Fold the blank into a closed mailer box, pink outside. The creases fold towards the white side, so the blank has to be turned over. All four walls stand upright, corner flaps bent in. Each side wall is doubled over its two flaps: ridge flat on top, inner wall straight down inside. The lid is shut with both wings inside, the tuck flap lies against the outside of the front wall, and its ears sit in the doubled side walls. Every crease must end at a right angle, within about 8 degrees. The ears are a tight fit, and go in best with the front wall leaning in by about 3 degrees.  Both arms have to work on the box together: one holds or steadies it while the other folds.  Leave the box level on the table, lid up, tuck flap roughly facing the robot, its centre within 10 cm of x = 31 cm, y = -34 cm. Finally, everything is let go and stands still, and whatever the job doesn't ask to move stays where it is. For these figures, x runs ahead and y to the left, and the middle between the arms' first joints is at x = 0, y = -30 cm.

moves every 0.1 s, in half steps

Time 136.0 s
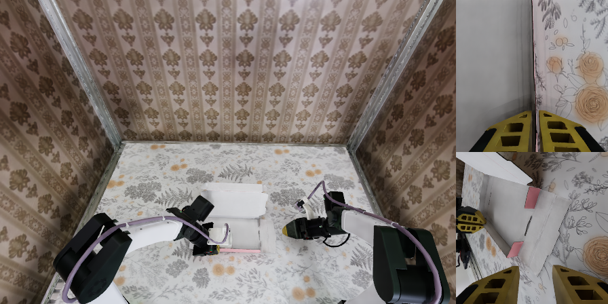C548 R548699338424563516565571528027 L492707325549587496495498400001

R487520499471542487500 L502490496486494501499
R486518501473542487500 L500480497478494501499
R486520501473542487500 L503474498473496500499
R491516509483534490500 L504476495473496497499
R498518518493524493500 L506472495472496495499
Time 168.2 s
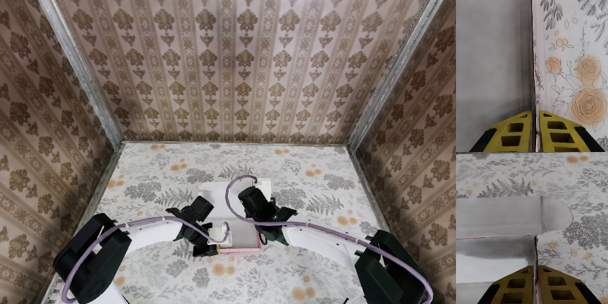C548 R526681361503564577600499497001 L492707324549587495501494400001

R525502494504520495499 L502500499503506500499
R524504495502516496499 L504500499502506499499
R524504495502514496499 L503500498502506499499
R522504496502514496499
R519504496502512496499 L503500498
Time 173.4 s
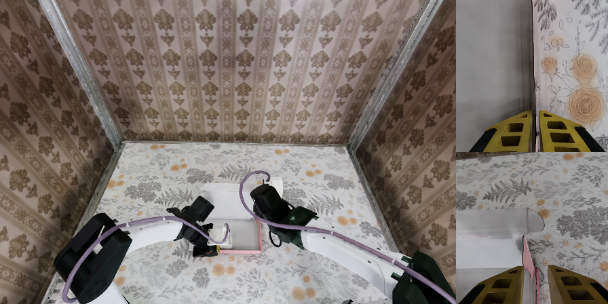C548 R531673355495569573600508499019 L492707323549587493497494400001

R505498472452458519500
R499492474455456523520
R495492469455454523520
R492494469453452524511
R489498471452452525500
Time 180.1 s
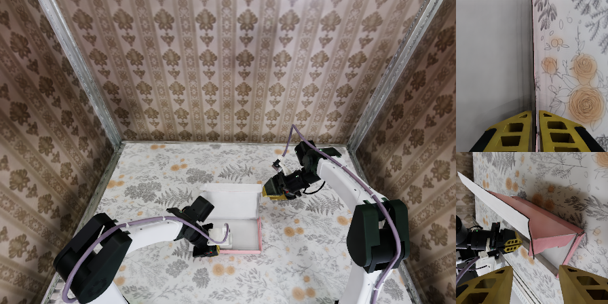C548 R531673358428570496567571522039 L492707323549587494497494400001

R495486528520500503500
R498486521516500501500
R499488513510500500500
R500492507507500500500
R500496503
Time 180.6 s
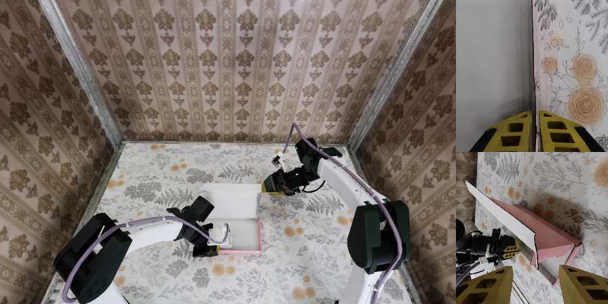C548 R531671361427569502566569528039 L492707323549587494497494400001

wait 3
R502504499
R502504499
R502504499
R502504499
R502504499
R501504504500500500500
R500506510503500500500
R500506517506500501500
R499508523508502501500
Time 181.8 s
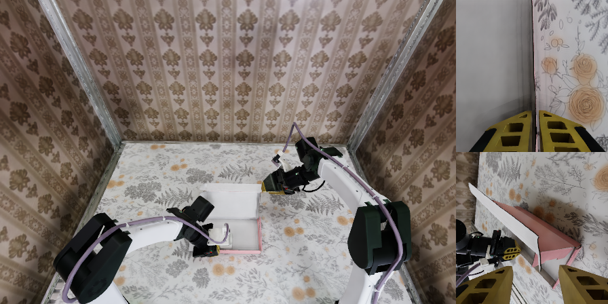C548 R531670362427568504566569530039 L492707323549587494497494400001

R501508522508502501500
R500510517
R501510512
R501510509
R502508506
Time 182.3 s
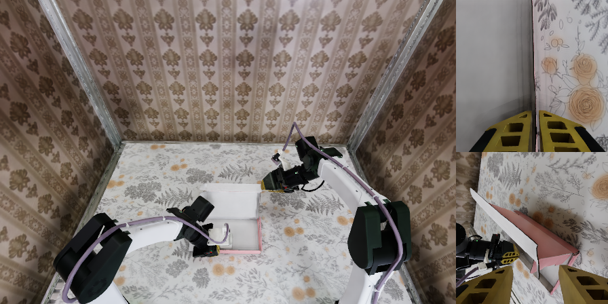C548 R530670364427568506566568532039 L492707323549587494497494400001

R502510506
R502508503
R502508503
R502508503
R502506503
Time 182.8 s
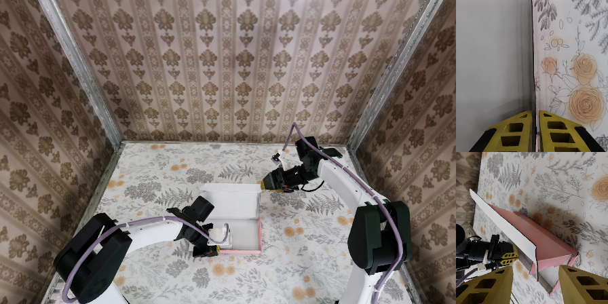C548 R530671365427568507566568532039 L492707323549587494497494400001

R502506503
R501506502
R501506502
R500506500
R500506500
R500506500
R501506502
R500504500
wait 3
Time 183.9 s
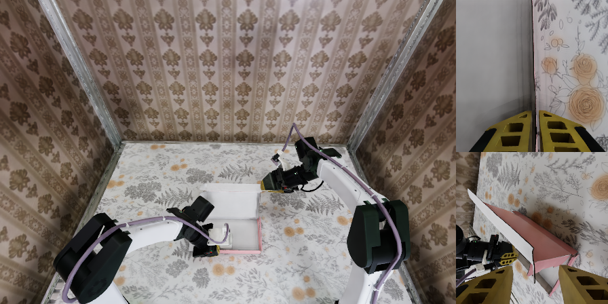C548 R530671365427568506566568531039 L492707323549587494497494400001

R500498500500500500461
R500498500500500500461
R500498500500500500483
hold
hold
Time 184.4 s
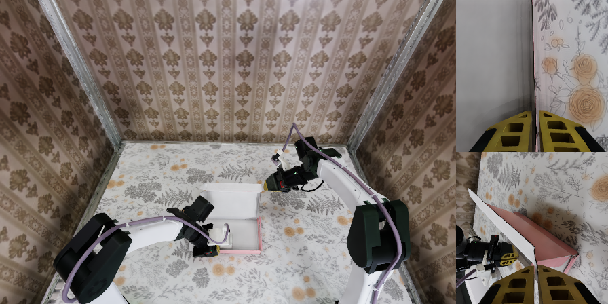C548 R530671365426567506566569532000 L492707323549587494497494400001

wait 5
R500500497512504489500
R500498497525510480500
R502498496536516472500
R501494492541520468500
R503498498544524468500
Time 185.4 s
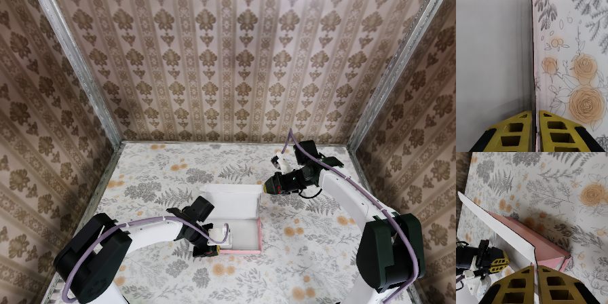C548 R530671363435573521574556536000 L492707323549587494497494400001

R503500508547524469500
R503500510548526471500
R503500510548528471500
R504500509547530473500
R505500506547532473500
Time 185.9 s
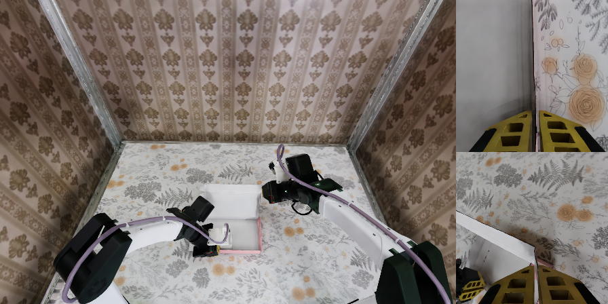C548 R530670362451573546586534537000 L492707323549587494497494400001

R505500506547532476500
R505500504546534479500
R507500503546534482500
R506498501546534482500
R506498498546534484500
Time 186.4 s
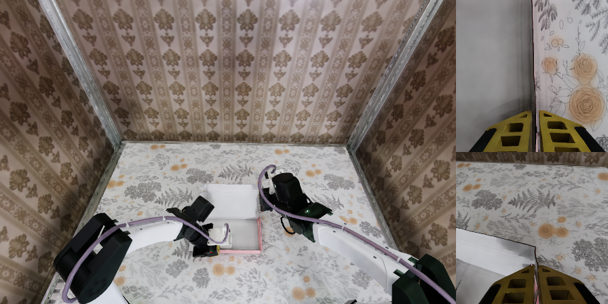C548 R529670363471562573595513527000 L492707323549587494497494400001

R508498497545536487500
R506496495539534489500
R506496495533534491500
R506496498523536491500
R506496501516536491500
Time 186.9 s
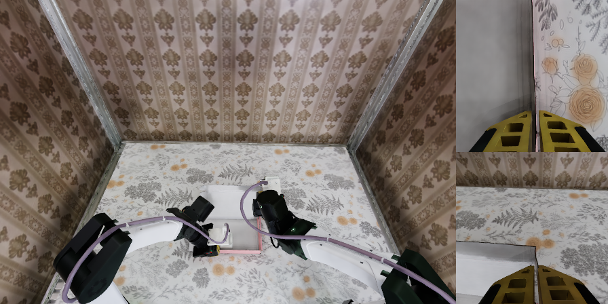C548 R529670362493545589600501507000 L492707323549587494497494400001

R507496503509528496500
R508496501505518496500
R507496500503510498500
R507496500502508499500
R507496500502508499500
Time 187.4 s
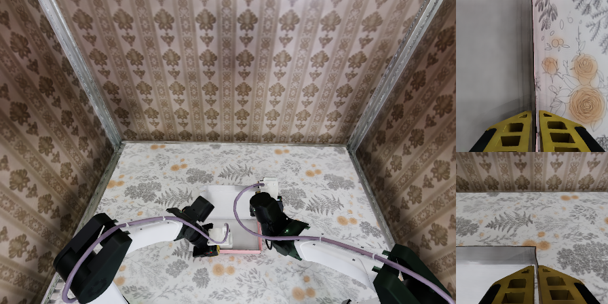C548 R529671362499543590600500501000 L492707323549587494497494400001

R507496500502508499500
R507496500502506499500
R508496501
R507496503
R506496501
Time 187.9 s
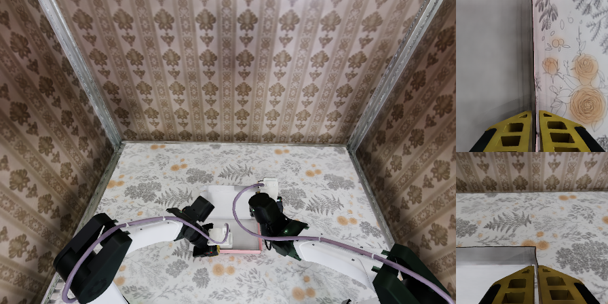C548 R529671362501543590600500499000 L492707324549587494497495400001

R506496501
R504496502
R504496502
R503496500
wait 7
R500496500502500499520
R500496500502500499520
R498496501500500500514
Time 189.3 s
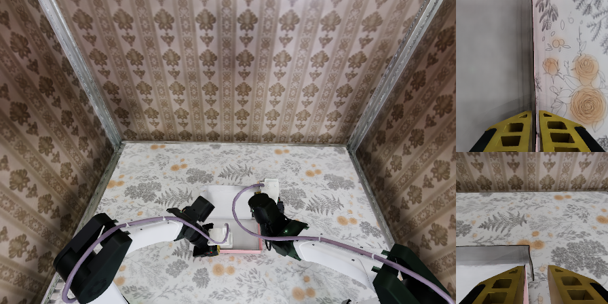C548 R531671361505543590600497496019 L492707324549587494497495400001

R492496503
R490494503501496504500
R488494504502496506500
R488494504502496506500
R488494504502496506500
R488494504501496504500
R490494503501496504500
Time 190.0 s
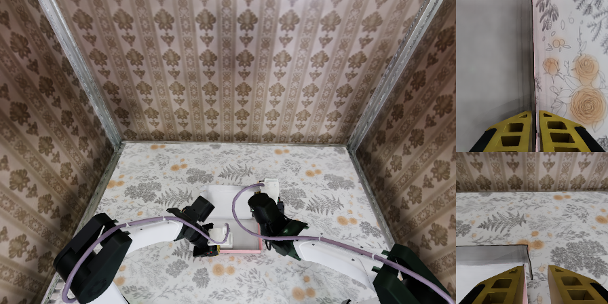C548 R530670362505543590600497496019 L492707324549587494497495400001

R491496501
R496500501
hold
hold
hold
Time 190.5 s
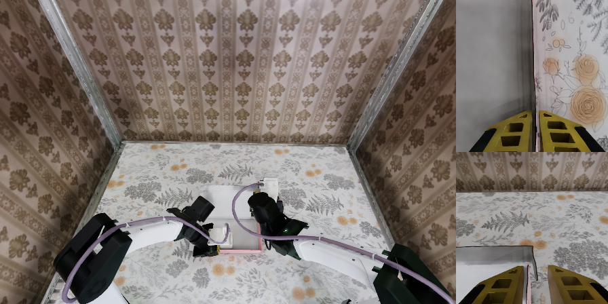C548 R529670362503543590600498498019 L492707324549587494497495400001

hold
hold
R500492483 L501500502500500500523
R500486466 L501500502500500500523
R503478449 L501500502500500500516
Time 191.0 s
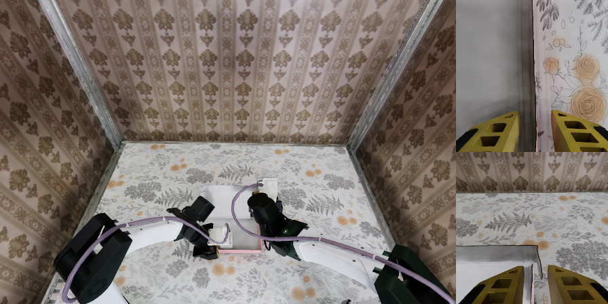C548 R527669360500542591600500500019 L492708324549587495497495400023

R509476434
R523490432494494492511 L501478502
R535512435487482485511 L503456500
R538532436481472477506 L504432502
R528544436476460473500 L509412509505500496500
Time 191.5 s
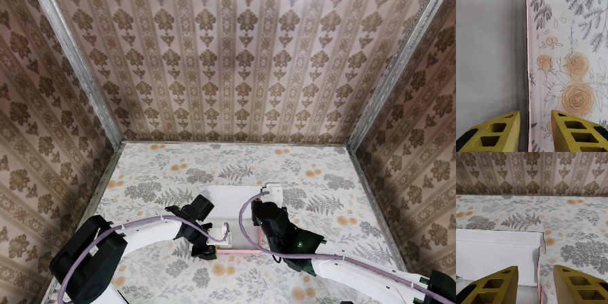C548 R527662350489541591599502511029 L491703323547588493498493400023

R519550437473454470500 L494422516495488494476
R518556436472452468500 L478444514484476494476
R515560435471450469500 L464462511474466494492
R512562435471448469500 L464464511470462492500
R509566437471448469500 L471458514469462488500
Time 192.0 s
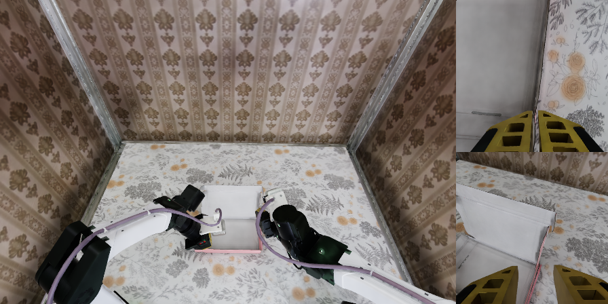C548 R528663342470551581592494538029 L485696326548587494515485402000

R505570435472446471500 L476454515469462485500
R502576437470446472500 L476456518469462485500
R502576437471446474500 L476458518469462485500
R497576438471444474500 L477462519469462485500
R493576439471444477500 L476464522469462485500
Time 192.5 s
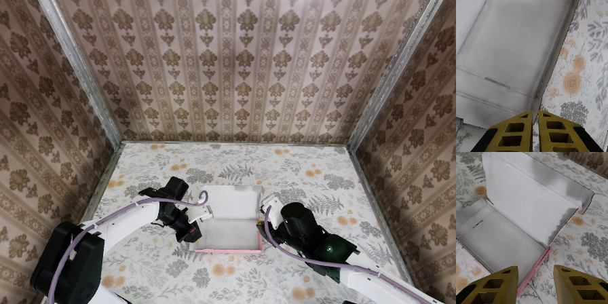C548 R526670336456563564577489563029 L477692330553584492539467414000

R492578441471444477500 L476472522469462485500
R490580445471444477500 L476478525467462485500
R487578448471444477500 L477486526467462485500
R485568449473444480500 L478492528465462486500
R482558454474444481500 L479496530465462486500
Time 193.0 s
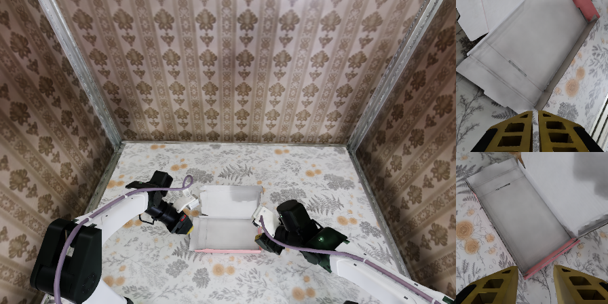C548 R523682330449576540552491585029 L470690336559581493558453434000

R481546460475446486500 L482496533464462484500
R480544462475446486500 L482496537464460484500
R484546460475446486500 L486498539464460484500
R485550459474446484500 L489498540465460486500
R488550459471446484500 L490498541465460486500
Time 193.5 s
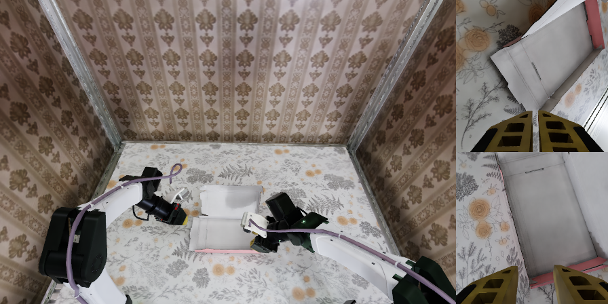C548 R518690328447583517524496597029 L464691344563577495570440460000

R498538462476460488500 L497496530473472487500
R502534462479468491500 L499496530473474487500
R506532461480474492500 L501496526475476486500
R504534465477476492500 L499498530476474488500
R507528468480482492500 L501498522482480488500
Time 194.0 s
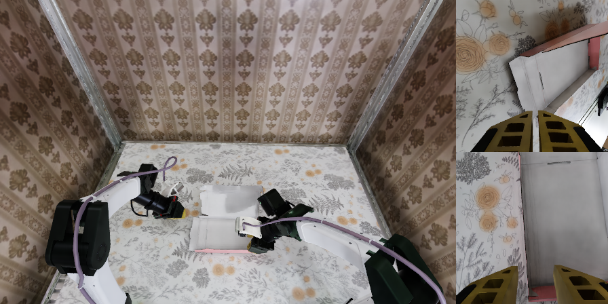C548 R516696327449586504507499600029 L462692349566575496573435480000

R510524466481488494500 L502498520483484490500
R510522466482494496500 L505498524485484489500
R508526467482496496500 L503498528485484489500
R508530467482496496500 L501498526485482489500
R507534468482496496500 L501498526485482489500
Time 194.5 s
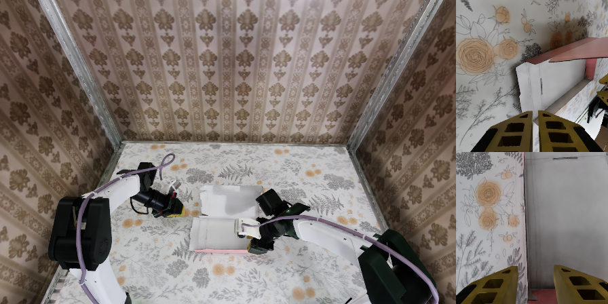C548 R515697327450587502504500600029 L461692352567574497574433492000

R506530471483498497500 L504498522487486489500
R506526471484498499500 L506498518490492490500
R508522470486498498500 L505498514495496489500
R508520467484498499500 L505498511496498491500
R510522466483498497500 L507498510496498491500
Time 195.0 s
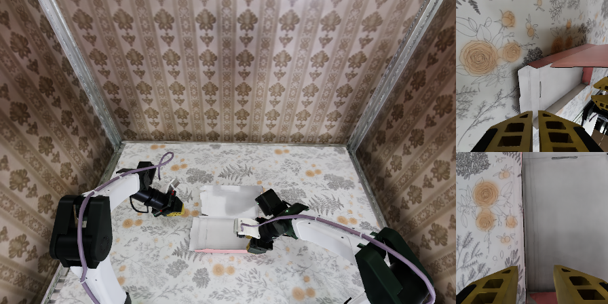C548 R515698327450586502504500600029 L461692353568574498573432497000

R511522467483498497500 L507498510496498491500
R511520467485498496500 L505498506497498492500
R510518473488498497500 L502498503
R509510481490500497500
R508506487492500496500
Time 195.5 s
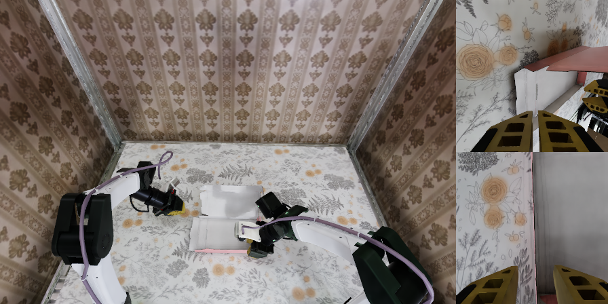C548 R516700324450586497503505600029 L462692354570571497571429499000

R506504491495500496500
R505502494
hold
hold
hold
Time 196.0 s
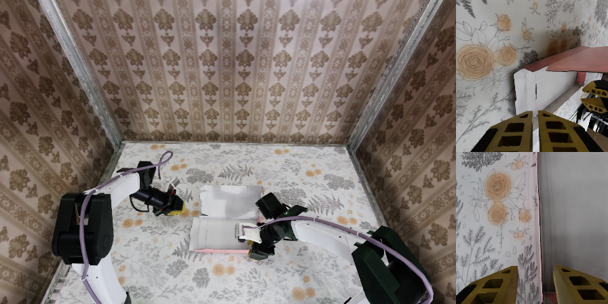C548 R516701323451587495503507600029 L462692354571571497571429499000

hold
R498498504
R498498504
R498498504
R498498504
R498498504
R498498504
R498498504
R498498504
R498498504
R500498503
R496504505 L505514521500500497500
R496510508503498500500 L510528545499500496500
R494518509 L516538563500500493500
R491518511507496503500 L519538568502500489500
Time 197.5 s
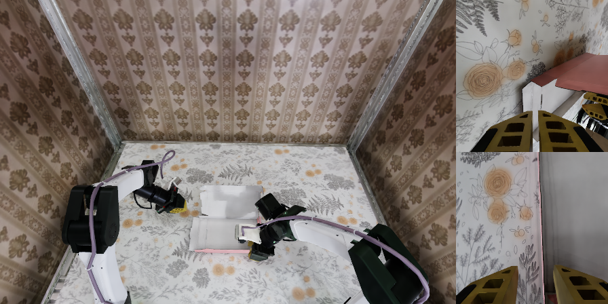C548 R517703323452587494503509600029 L462696359571571495571429502000

R491512514508496504500 L517520552507500490500
R491512514508498504500 L527514537509500491500
R493516510508498504500 L535512524510502493500
R493514507507498503500 L532510521510502493500
R496516505507498503500 L537514518508502494500
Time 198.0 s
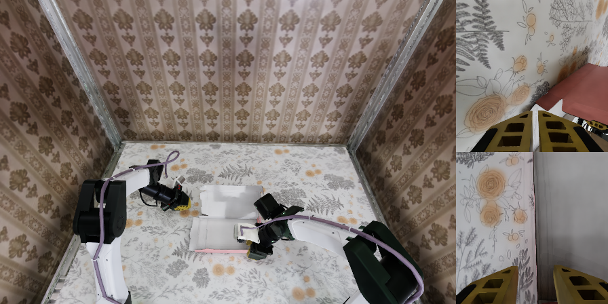C548 R516704324451587495503508600029 L465702365572569495569428502000

R498518501 L536514519508502494500
R500520500 L534514517506500495500
R500520500 L529514513506500495500
R500518500 L527510510506500495500
R500518500 L525510504506502495500
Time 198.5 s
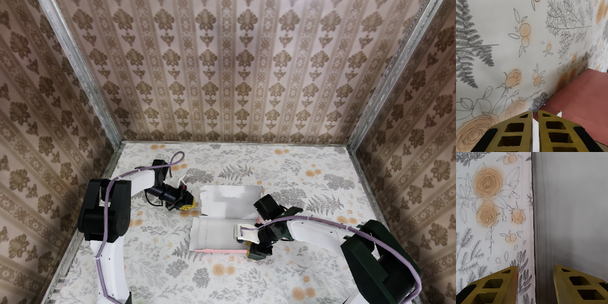C548 R515706325451587495503507600029 L469704367573569497569427502000

R500520500 L526514499505502496500
R500520500 L527516493
R500520500 L525518490
R500516500 L517518490
R500512500 L514514492
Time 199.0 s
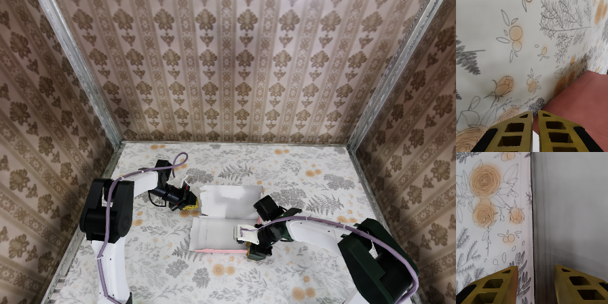C548 R515707325451587495503507600029 L471705367573568497568427501000

R502510499 L510512493
R500510497 L510512493
R502508499 L510512490
R498504501 L510512490
L509510491
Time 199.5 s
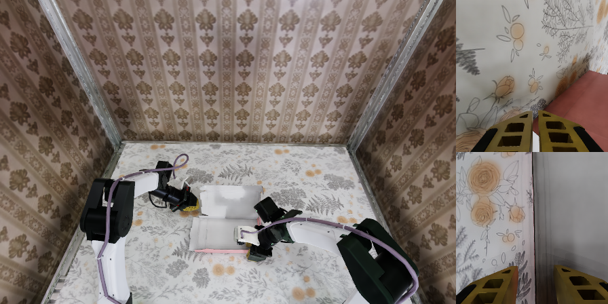C548 R515708324450587496502506600029 L472706366573568497568427501000

L508504497
hold
R503502498
R503502498
hold
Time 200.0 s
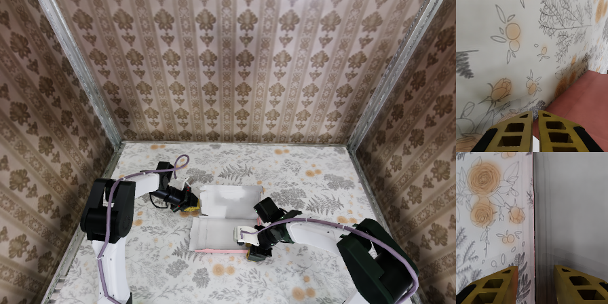C548 R515708324450587496502505600029 L473706366574568498568426500000

hold
hold
R501500502497500500470
R500500500494500499470
R500500500494500499488
hold
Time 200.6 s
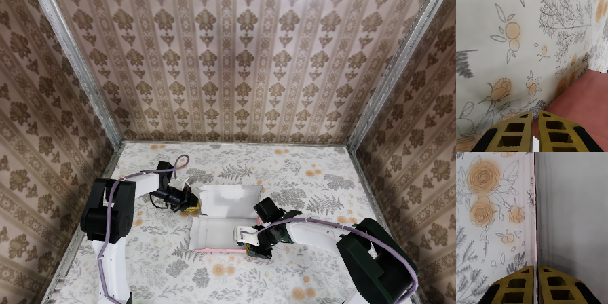C548 R515709324450587496502505600001 L473706366574567497567426500000

hold
hold
hold
hold
hold
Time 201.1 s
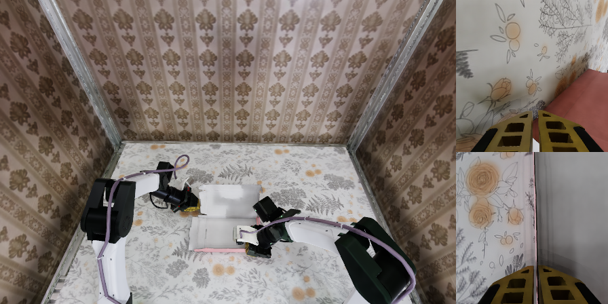C548 R515709325450587495501506600001 L473706366574567497567426500000

hold
R502498496
R502498496
R502498496 L498500487
R502500496 L499500474
R502500496 L500498466
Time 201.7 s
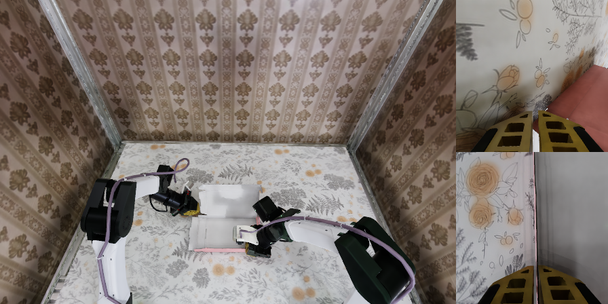C548 R515709325451587495501506600001 L473709362574567494568426503000

L503484470507500500500
L502472479512500499500
L501472474510500500500
L503470470510500500500
R498498504 L503470466507500500500
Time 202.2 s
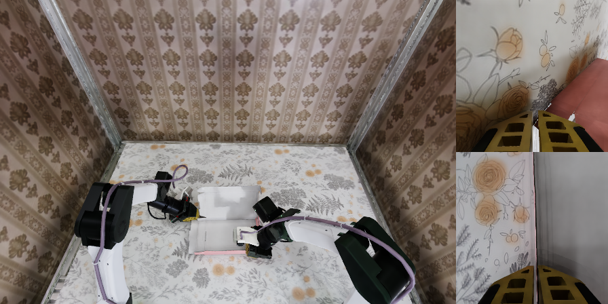C548 R515709323451587493498507600001 L472709357574567497567426500000

R497498507501506502499 L511474465
R497498510501508502499 L520478466
R498498511501510502499 L524480465
R497498512501510502499 L524480465
R497498512501510502499 L526480464493502500500
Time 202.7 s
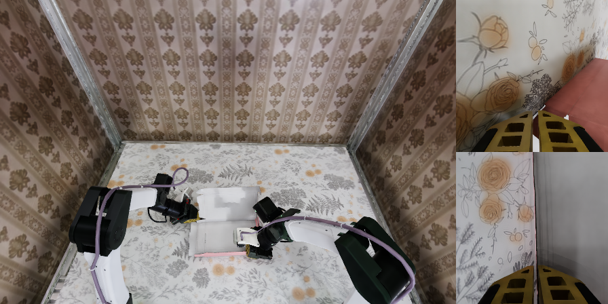C548 R515709323451587491496508600001 L474708356574567502567426497000

R497498512503510500499 L526482464490502500500
R498498514503510500499 L525484462490504500500
R498498514503510500499 L528484460487504499500
R498498514503510500499 L531484458489504498500
R496498515503510500499 L534484458489506498500
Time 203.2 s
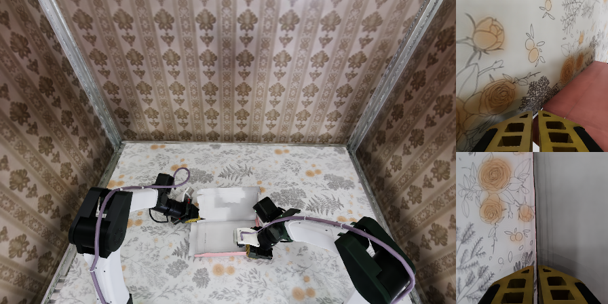C548 R515709323451587491496508600001 L474708356573568503568427498000

R496498515503510500499 L533484457489506498500
R496498515504510502499 L531484458490508497500
R496498515504510502499 L531482458489508495500
R496498515504510502499 L531482458489510495500
R496498515504510502499 L531482458489510495500
R496500515503510500499 L531482458489510495500
R496500515503510500499 L531482458489510495500
R496500515504510502499 L531482458489510495500
R496498515504510502499 L522482472489510495500
R496498515504510502499 L512482486489510495500
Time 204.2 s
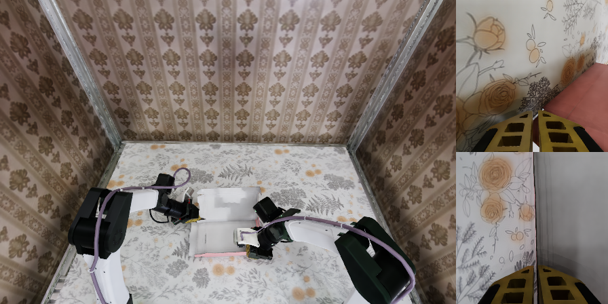C548 R516709322451587491497509600001 L474708356572569504569428499000

R496500515503510500499 L502480499489510495500
R496500515503510500499 L495480511489510495500
R496500515504510502499 L494480512495508494500
R496498515504508502499 L492478520498504501500
R497500512503508500499 L492478523502504506500
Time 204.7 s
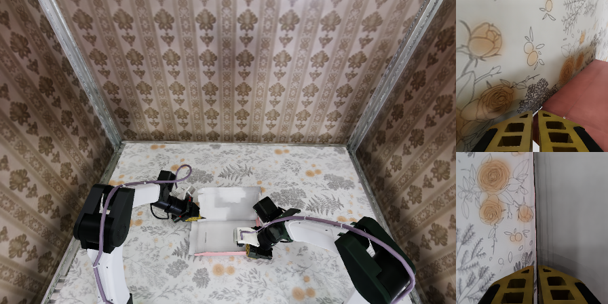C548 R515709323451587491499509600001 L475708357573569497569427500000

R498500511503506500499 L490478527501502509500
R499500508 L489484523503502510500
R502502506 L485490521502502513500
R502502503 L483492524503500515500
R504502502 L482490530504500516500
